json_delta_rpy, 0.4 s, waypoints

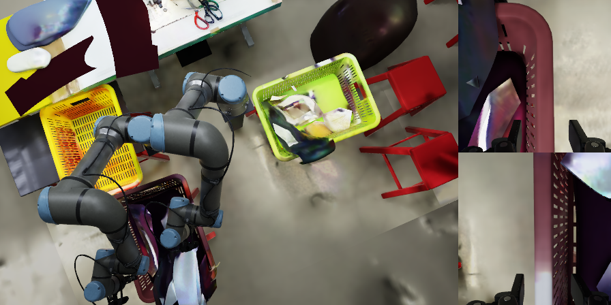R -474 223 705, -9 -12 -99, 8 99 -13, 48. L -594 624 700, -26 2 -97, 8 100 0, 48. Camera -306 -86 2086, 6 0 -100, -41 -91 -3

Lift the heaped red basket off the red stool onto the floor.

{"right": {"position": {"x": -17.9, "y": -2.8, "z": -53.5}, "rotation": {"roll": 0.0, "pitch": 0.1, "yaw": 0.0}}, "left": {"position": {"x": -6.0, "y": -0.5, "z": -47.9}, "rotation": {"roll": 0.0, "pitch": -0.1, "yaw": -0.1}}}
